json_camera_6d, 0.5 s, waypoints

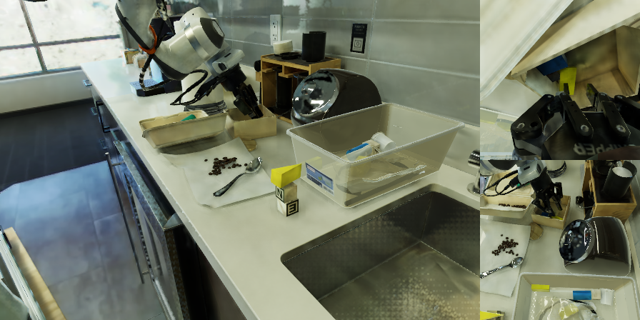R 54 -133 978, 55 77 31, 22 -50 84, 36. Camera 377, -6 -89 -45
{"arm": {"position": [0.054, -0.133, 0.978], "rotation": [-0.804, 0.392, 0.448, 0.222, -0.500, 0.837], "gripper": 0.036}}

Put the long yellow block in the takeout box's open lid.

{"arm": {"position": [0.063, -0.106, 0.975], "rotation": [-0.801, 0.389, 0.455, 0.249, -0.474, 0.844], "gripper": 0.036}}
